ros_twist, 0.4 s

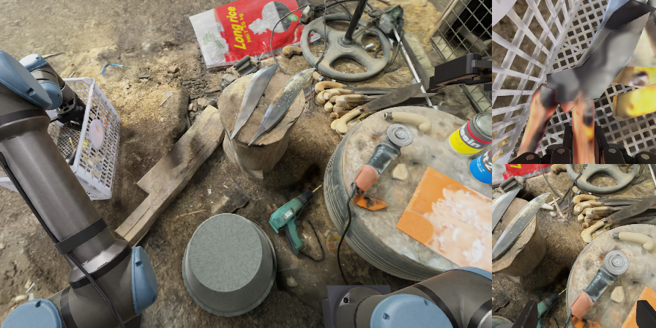R 370 -391 643, 48 0 -88, -2 -100 0, 87. L 658 557 68, -17 -17 -97, -49 87 -6, 20. Camera 62 -33 982, 44 -1 -90, -1 -100 1

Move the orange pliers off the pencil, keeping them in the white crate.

right_twist: {linear: {x: 0.000, y: 0.000, z: 0.000}, angular: {x: 0.00, y: 0.00, z: 0.00}}
right_gripper: {position: 0.088}
left_twist: {linear: {x: 0.001, y: 0.001, z: -0.009}, angular: {x: 0.00, y: 0.00, z: 0.00}}
left_gripper: {position: 0.000}
